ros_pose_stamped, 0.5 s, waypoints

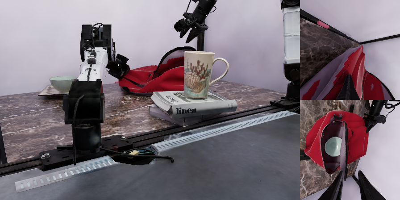R 370 -161 239, 56 18 -81, 77 25 59, 35. L 598 0 84, 45 -82 -37, -12 -46 88, 0. Camera -552 563 269, 83 -49 -25, -51 -86 -1
right_pose: {position: {x: 0.3704, y: -0.1612, z: 0.2391}, orientation: {x: 0.558, y: 0.771, z: 0.249, w: 0.182}}
right_gripper: {position: 0.0354}
left_pose: {position: {x: 0.5978, y: -0.0002, z: 0.0843}, orientation: {x: 0.823, y: 0.071, z: 0.228, w: 0.515}}
left_gripper: {position: 0.0000}

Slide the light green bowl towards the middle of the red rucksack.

right_pose: {position: {x: 0.3646, y: -0.1636, z: 0.2266}, orientation: {x: 0.566, y: 0.779, z: 0.221, w: 0.157}}
right_gripper: {position: 0.0363}
left_pose: {position: {x: 0.5962, y: -0.0010, z: 0.0775}, orientation: {x: 0.829, y: 0.073, z: 0.225, w: 0.507}}
